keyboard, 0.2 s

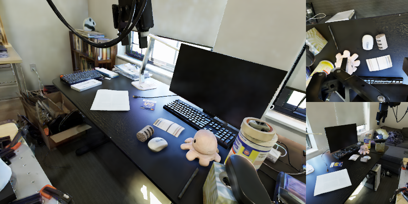R -43 66 441, 19 98 1, -61 11 79, 88. Camera 491, 6 45 89, 99 -13 0

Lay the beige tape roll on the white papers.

> d11 f3 w1 e1 x40
